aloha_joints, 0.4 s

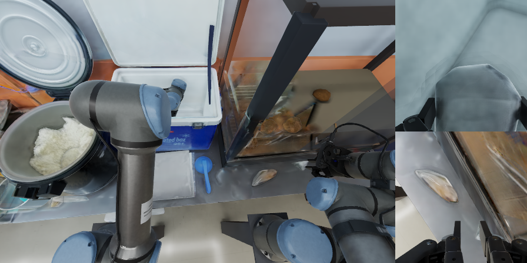R joints -106 -55 -151 -48 98 -79, 242 -474 309, 31 6 -95, 85 -46 25, 24. L joints -100 -141 -86 -73 107 -135, 544 155 65, -41 37 -83, 83 54 -17, 87. Camera 71 -1 942, 47 -5 -88, -5 -100 3
[-1.740, -2.459, -1.498, -1.270, 1.874, -2.365, 1.00, -1.842, -0.952, -2.629, -0.846, 1.711, -1.372, 0.27]

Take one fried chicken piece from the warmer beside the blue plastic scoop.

[-1.740, -2.459, -1.498, -1.270, 1.874, -2.365, 1.00, -1.753, -1.233, -2.320, -1.031, 1.672, -1.767, 0.27]
